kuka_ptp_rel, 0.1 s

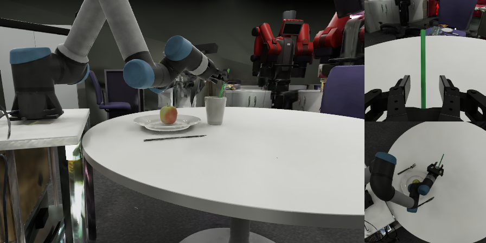R joints -218 -52 118 -199 -28 -44, 669 -75 176, 80 50 -34, 53 -85 0, 40. Camera 237 -889 180, 31 93 -19, 95 -32 0

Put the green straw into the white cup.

PTP_REL {A1 -0.47, A2 -1.17, A3 0.67, A4 1.43, A5 0.18, A6 -0.96}
GRIP(80.2)
